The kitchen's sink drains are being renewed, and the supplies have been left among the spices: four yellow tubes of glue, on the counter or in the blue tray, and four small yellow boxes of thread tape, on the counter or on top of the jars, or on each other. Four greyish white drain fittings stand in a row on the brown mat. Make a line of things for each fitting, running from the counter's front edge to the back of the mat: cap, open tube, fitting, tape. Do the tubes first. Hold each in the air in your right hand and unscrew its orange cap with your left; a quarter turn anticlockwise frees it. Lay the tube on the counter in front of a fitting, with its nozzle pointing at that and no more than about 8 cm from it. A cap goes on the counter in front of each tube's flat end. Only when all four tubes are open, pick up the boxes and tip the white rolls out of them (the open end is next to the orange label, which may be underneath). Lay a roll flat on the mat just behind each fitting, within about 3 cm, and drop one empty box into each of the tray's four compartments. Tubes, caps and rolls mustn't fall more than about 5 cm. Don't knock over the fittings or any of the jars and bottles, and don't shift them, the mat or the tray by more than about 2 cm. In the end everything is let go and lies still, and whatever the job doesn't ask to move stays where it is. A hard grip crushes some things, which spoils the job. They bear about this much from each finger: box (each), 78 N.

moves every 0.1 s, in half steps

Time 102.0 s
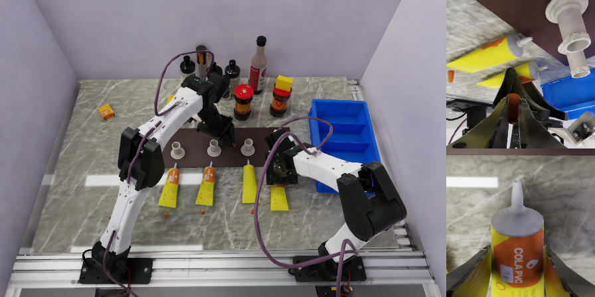C558 R546734365498594534600501501041 L507710386531595493558487580011

R501500494 L502492503
L500492504
L499492503
L501492502
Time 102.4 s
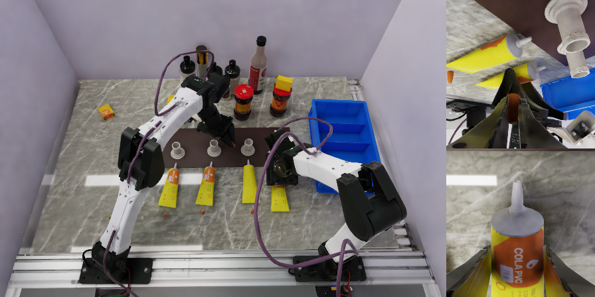C558 R546735365499594533600501501041 L507710386532595493558487580011

L499494503
L498494501
L500494500
L500494500
L500494500
L500494500
L500494500
L498494501
L500494500
L500494500
L500496500
hold
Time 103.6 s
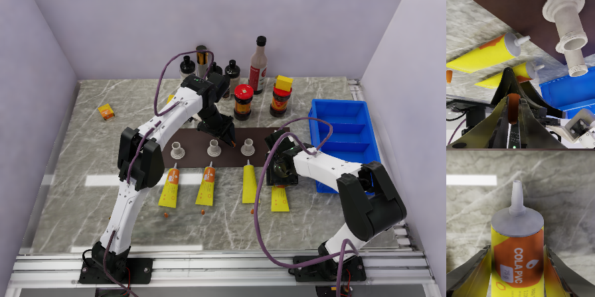C558 R546735365499594533600501501041 L507709386532595494558486580011

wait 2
R498498501500500500528
R498498501500500500528
R498498501500500500527
hold
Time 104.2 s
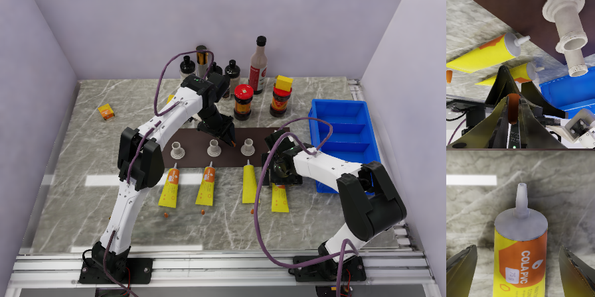C558 R546735365499594533600501501067 L507709386532595494558486580011

hold
hold
hold
R502490499
R503480493496500498500
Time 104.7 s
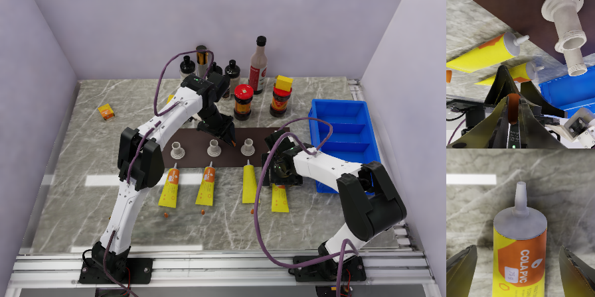C558 R547735364499595532600501501068 L507709387532595494558485580011

R505466492
R502450496
R507434503500502500500
R510424505
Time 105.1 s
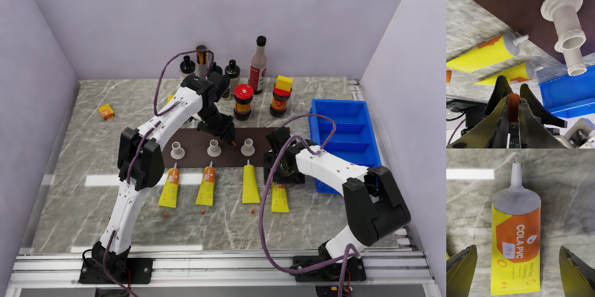C558 R547729363500595530600500501068 L507709387532595494558485580011

R539416509500512500505 L522502472504510507491
R566412511499520498505 L543502444510520512491
R593406517500528500507 L572506407515534516491
R603402518500530500505 L592510380518542517491
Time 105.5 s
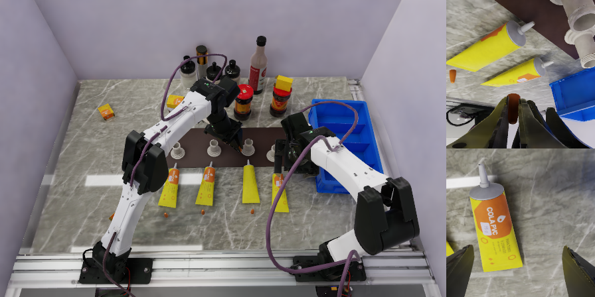C558 R557716366503595532599500489074 L514708379527596496566484573011

R611400518500532500507 L594524365516546518491
R611400518499532503505 L589542368516546521491
R586418517502526503500 L585560376517544523491
R560438517507518503500 L584570378517544523491
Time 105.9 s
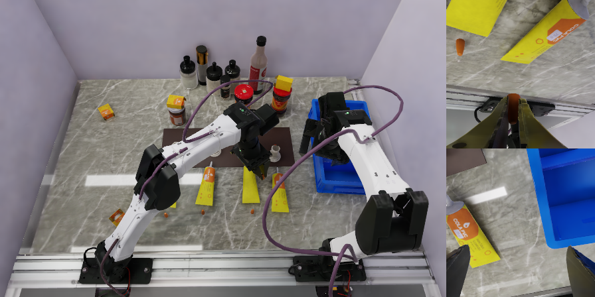C558 R574702371510594534595501470080 L530709355520598498584484552011

R527466509504508502500 L583588391517540523491
R513476509 L585606402514538522491
R506480510504502502500 L568620431511528517491
R507482512507502503500 L552620458507520512491
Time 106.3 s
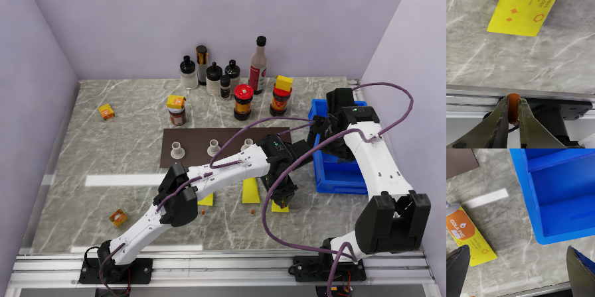C558 R577699371511594533595501468080 L544717337515599502593485533011

R505488511 L526608481505512508491
R502488511 L512600497503506508491
R502488511 L497606499500504512491
R499488510 L490608495498502515491
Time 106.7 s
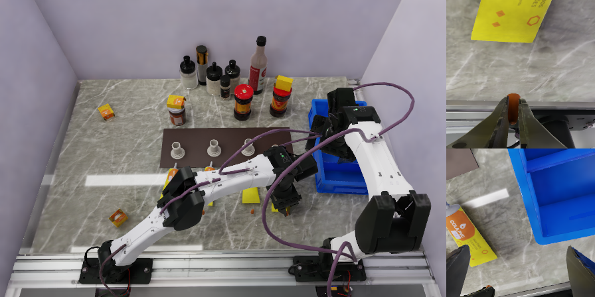C558 R577699371510594534594501467080 L547724336516599503594484530011

R499488510 L486596497498502515491
R501490509 L487582499497502514491
R500494507 L490568499499502513491
R500496504 L489562497499502513491
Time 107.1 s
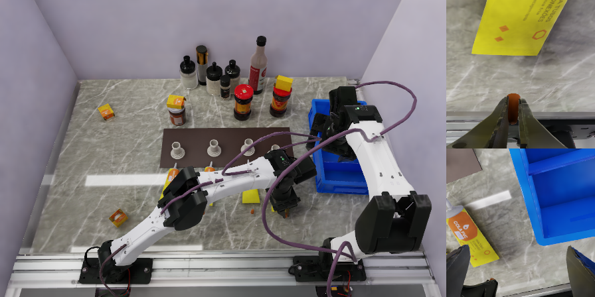C558 R577698372510593535594503467080 L547727336515599503594485530011

L487562499499502513491
L486562497499502513491
L486558497497502511491
L488540496498502508491
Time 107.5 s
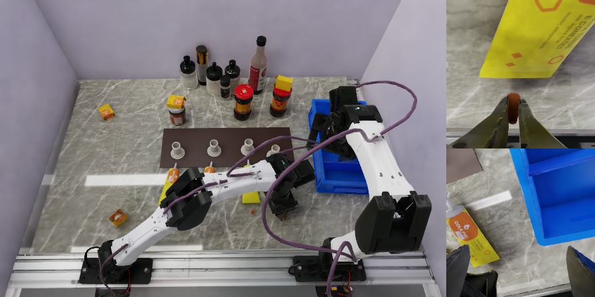C558 R577698372510593535594503467080 L545735335510600502595490529011

L497514499
L503494501
L503494501
L503494501502500499539
L503494501502500499539
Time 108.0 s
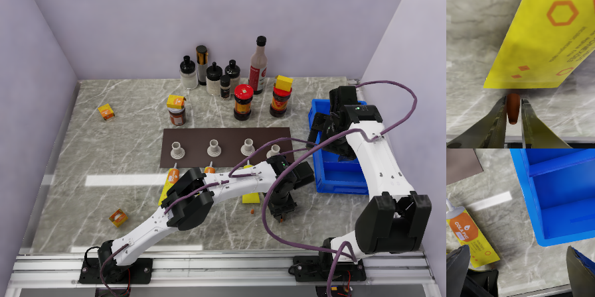C558 R577698372510593536594503467080 L545736335509600501595491529031

L503494501502500499533
L503494501
L502494499
L502494499
L502494499
R495498553524504492500 L498484497498500501500
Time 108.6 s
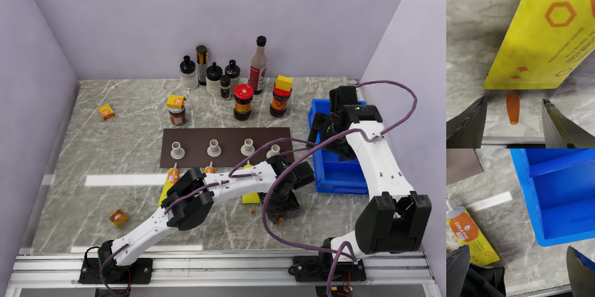C558 R577697372510593536594503467080 L545736336509600502595491529048

R488494605550508485500 L492474495498500504500
R476488645571510477500 L490456495
R467492661578512474500 L486444492497500507500
R464488660580514473500 L475438502502500503500
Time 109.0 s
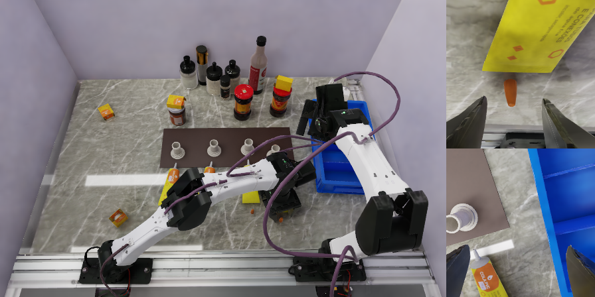C558 R572694390516576563595504470080 L545731336509600502595490529048

R464480664580516473500 L469432510507502500500
R465474662580516473500 L434438527519504500500
R462464657580516473500 L405422544528508499500
R462452647579514471500 L374408551537508498500
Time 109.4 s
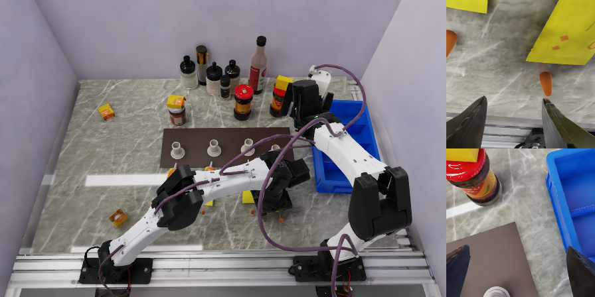C558 R563690413525546585595504470080 L535727335503600507597495524048

R463440639579512471500 L361402569542508495500
R463430629576512471500 L344416572543508497500
R465416624577510473500 L335430568542508502500
R470432595558508480500 L331442562540510508500
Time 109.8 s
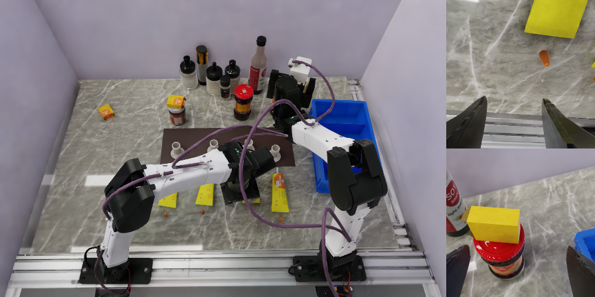C558 R556686433530514594595500470080 L510715342503597523598493519048

R477456564539506490500 L331444559540510508500
R487482532520506494500 L330446557539512509500
R490498518511504498500 L328446557540512510500
R493512511 L328446557540514510500
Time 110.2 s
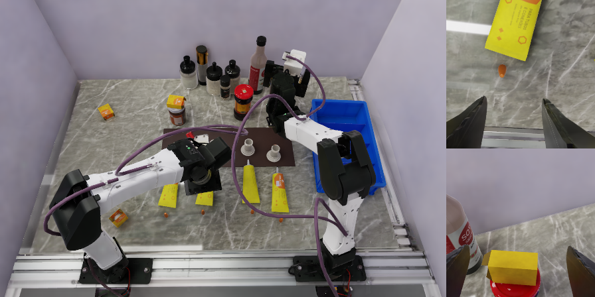C558 R554680439532500595595501468080 L483708348500593538599494514048

R493522507 L328450554538516512500
R493524507 L332452552538520512500
R493524507 L336452551538522512500
R493522507 L341454551538524512500
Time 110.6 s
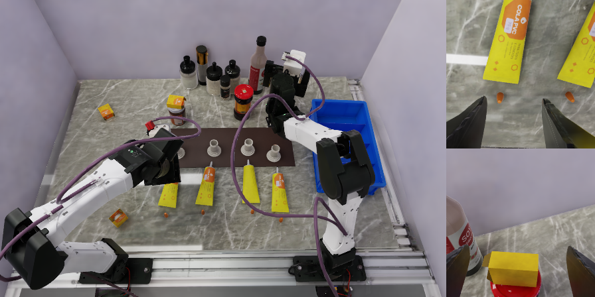C558 R554680439532500595595501468080 L455701355499585553599496509048

R493522507 L348454551538528512500
R493522504 L358452552539530509500
R493522504 L367452551540534508500
R495522503 L386462536532520506500
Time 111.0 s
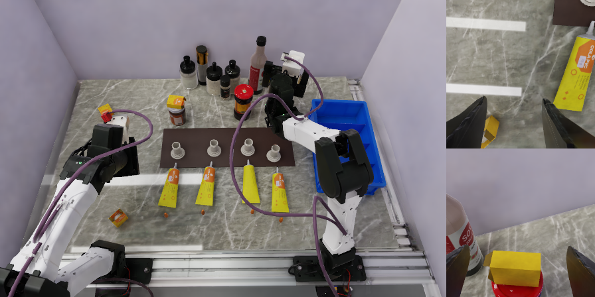C558 R554681440532500595595501468080 L428694361495575566600500508048

R497514502 L405474522524504504500
R500504500 L455484514517504501500
L489492512512508500500
L506494513510510496500
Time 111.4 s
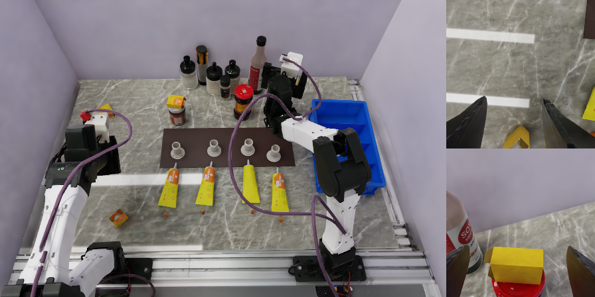C558 R554683440532500595595501468080 L419692361493572569600502508048

L507492515510508496500
L506492513510504496500
L504492514510502496500
L502494511510502496500
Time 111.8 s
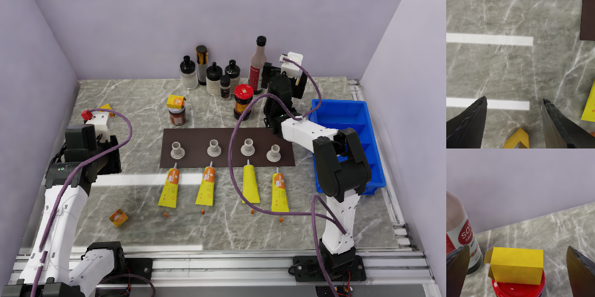C558 R554683440532500595595501468080 L420692362495570571600501506048

L502496506507502496500
L500496504
L501496502
hold
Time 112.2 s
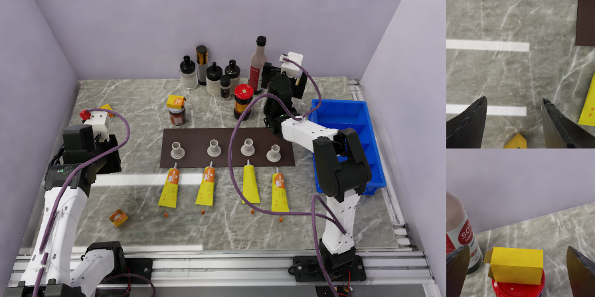C558 R554683440532500595595501468080 L420691363497568573600499505048

hold
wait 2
R504518510503506501500
R507534519506510501500
R506568525501510502500
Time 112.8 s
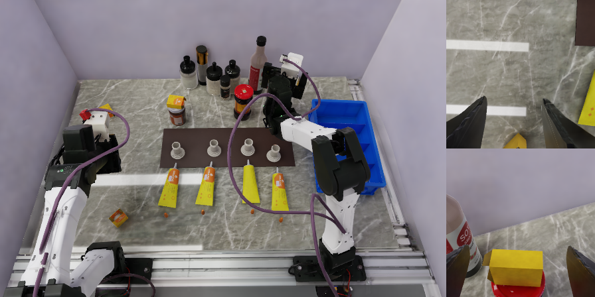C558 R554684441534499594594502466080 L420691363497568573600499505048

R503598527496508498500
R502576518496506498500
R505538511
R505504504
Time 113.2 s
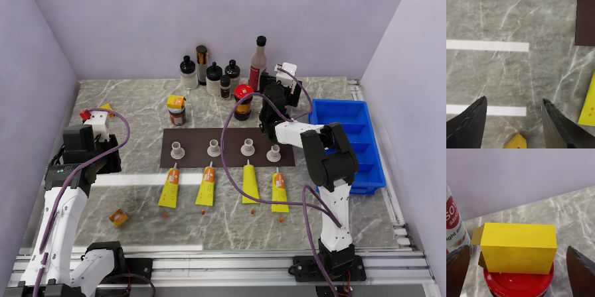C558 R554697443536502593593498464080 L420691363497568573600499505048

R505490504507502503500
R504494502
R504496502
hold
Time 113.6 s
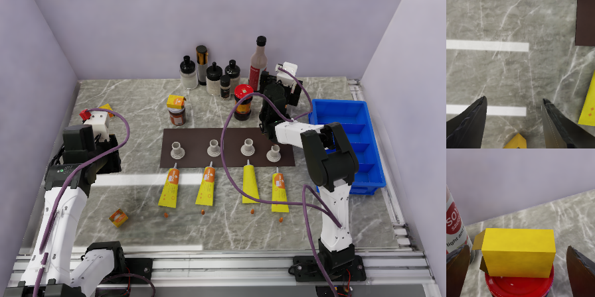C558 R554695443537501593593500463080 L420691363497568573600499505048

hold
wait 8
R498504501
R498504501
R500504500
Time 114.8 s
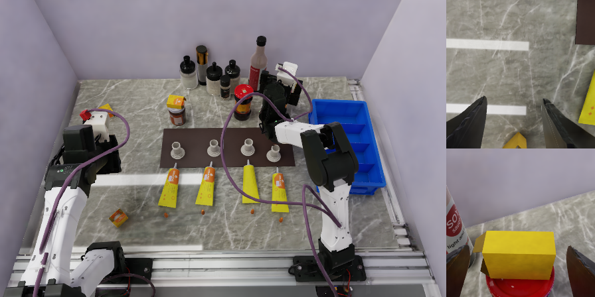C558 R554695443537500593593500463080 L420692363497569573600499505048

R500504500
hold
hold
R500502500500500500460
R502502499500500500460
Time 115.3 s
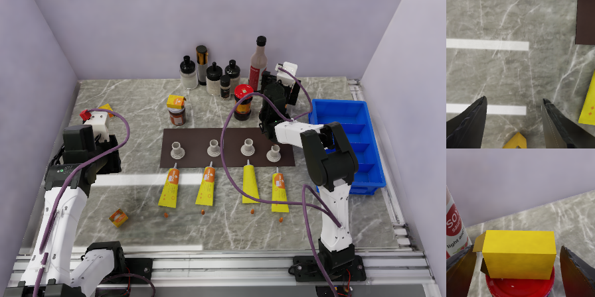C558 R554695443537500593593500463060 L420692363497569573600499505048

R502502499500500500460
R500502500498500501460
R500502500500500500460
R500502500500500500460
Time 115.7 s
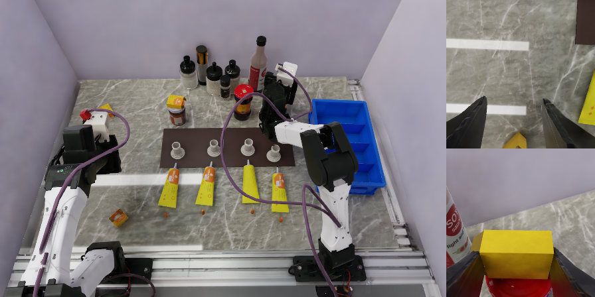C558 R554695443537500593593500463051 L420692363497569573600499505048

R500496500497500499490
R501488497
R501474497494500499490
R501460497494500499490
R495460482487498501490
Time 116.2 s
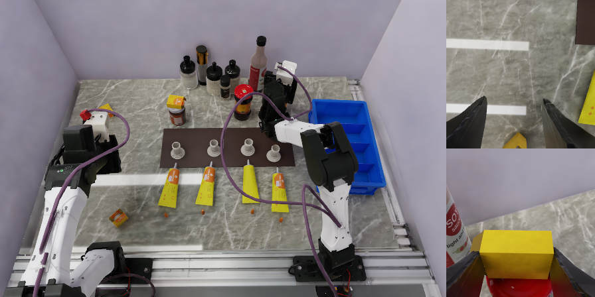C558 R554695444537502593593499463051 L420692363497569573600499505048

R489460464482498505490
R474480422467494511490
R460502388455492519490
R447526352444490524490
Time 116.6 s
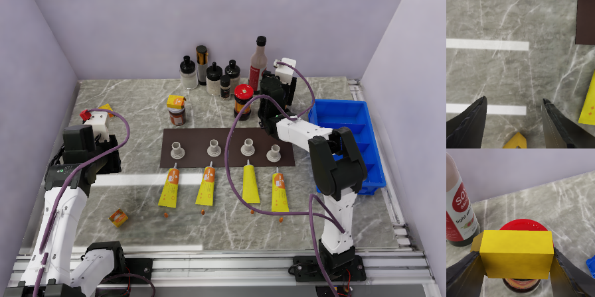C558 R549693435533517593594498466051 L420692363497569573600499505048

R444552329436490522490
R447572318430490520490
R450584312425488519490
R450584309424488517490
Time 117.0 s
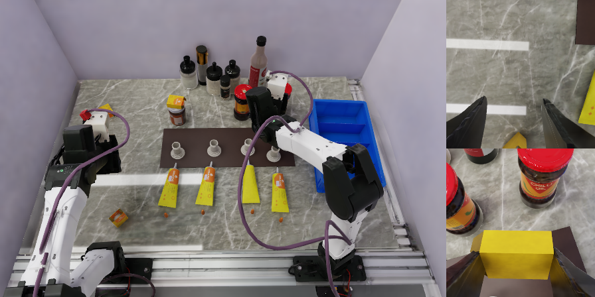C558 R538698413523545586597500474051 L420692363497569573600499505048

R453578305424488517490
R452570303424488515490
R452564303424490515490
R449554307426490514490
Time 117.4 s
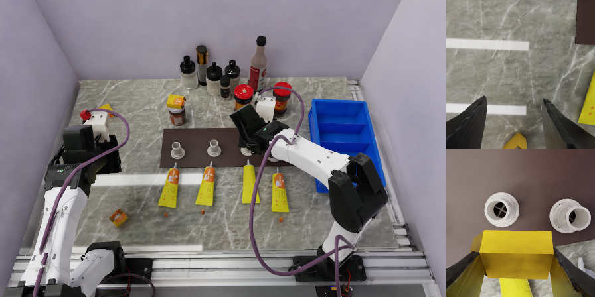C558 R527709387513573567599498483051 L420692363497569573600499505048

R445544312429490514490
R442532319431490515490
R442530322431492515490
R442534322429492512490
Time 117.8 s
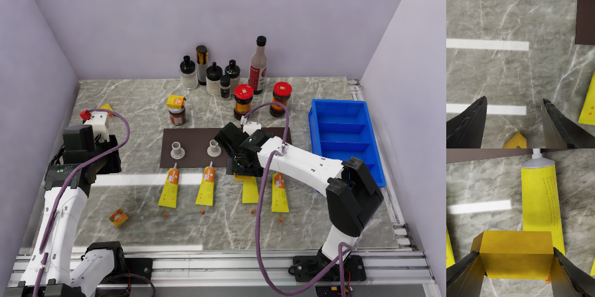C558 R516715363502591542600501492051 L420692363497569573600499505048

R442540322427490508490
R442550329428490505490
R443554335430490502490
R458554377448492500490
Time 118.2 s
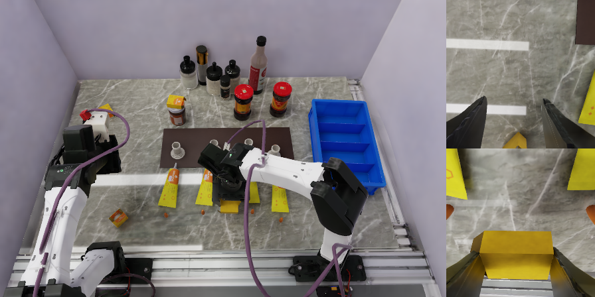C558 R505723340497599513600503499051 L420692363497569573600499505048

R471552417466494498490
R489546453480498498490
R501548471487502499490
R515552474489502493490
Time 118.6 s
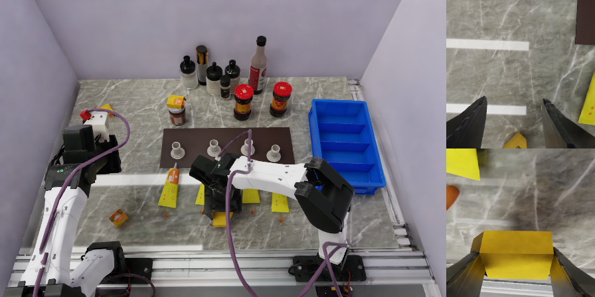C558 R500729334495600505600505502051 L420692363497569573600499505048

R527560471488502489490
R528546473488502489490
R527530476489502490490
R523514476491502494490
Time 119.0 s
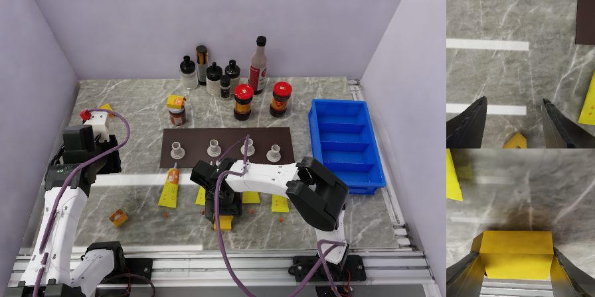C558 R501735333497600503600503501051 L420692363497569573600499505048

R522510479491500494490
R524510478492500491490
R526508477492500491490
R525506480492500491490
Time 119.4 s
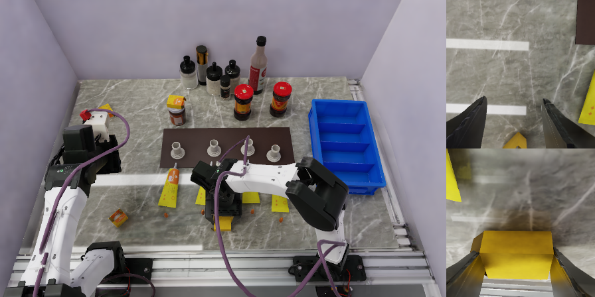C558 R501735333496600503600504501051 L420692363497569573600499505048

R518504484494502494490
R518504484494500494490
R519504486496500493530
R518504487496500493530
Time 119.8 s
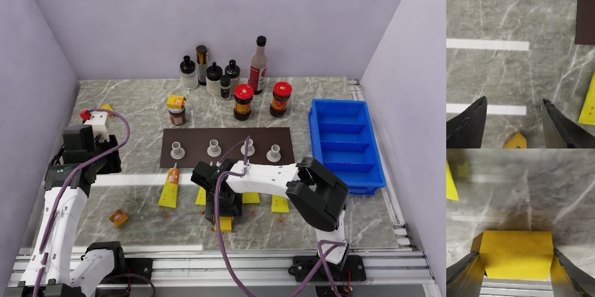C558 R502736332497600502600503501064 L420692363497569573600499505048

R517504489496500493528
R507498496
R501496502
R499496503
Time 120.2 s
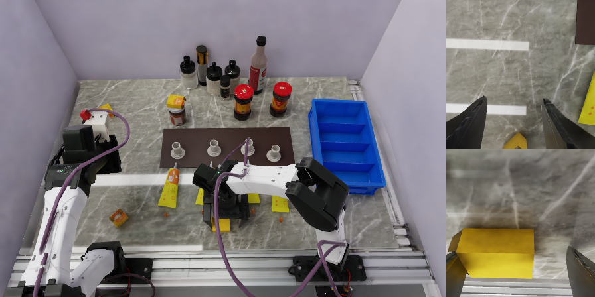C558 R503736331499600500600501501079 L420692363497569573600499505048

R498496504
R501486502500500500500
R504474500499500498500
R506456498
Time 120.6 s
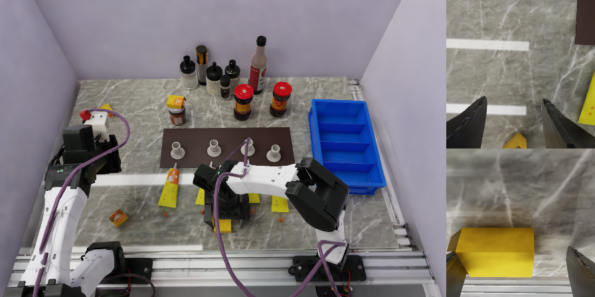C558 R505736330502600498600498501079 L420692363497569573600499505048

R503440498499500498500
R491426508508490509500
R481420514516478518500
R472428523529454534500
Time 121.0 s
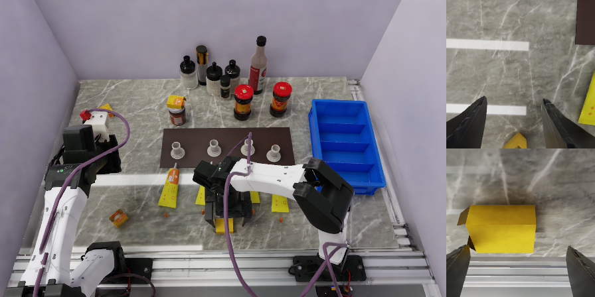C558 R505729329501600499600499504079 L420692363497569573600499505048

R463438528539432544500
R463452528548416550500
R468464525554408551500
R471470521556402552494
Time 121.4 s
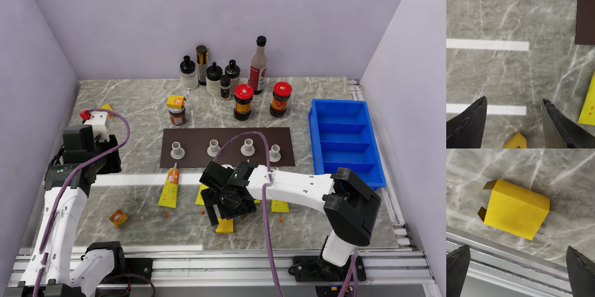C558 R505724329480597511591515539079 L420692363497569573600499505048

R466466521557400554494
R461462517558398558494
R456458513559396560500
R459458509557396561500
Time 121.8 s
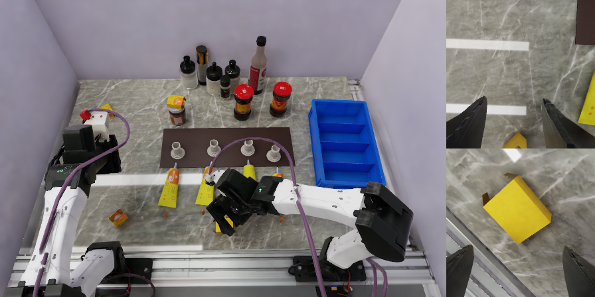C558 R506723328454588514560519578073 L420692363497569573600499505048

R458454508558394563500
R460454508559396564495
R464452506560394566495
R474462507546422551500
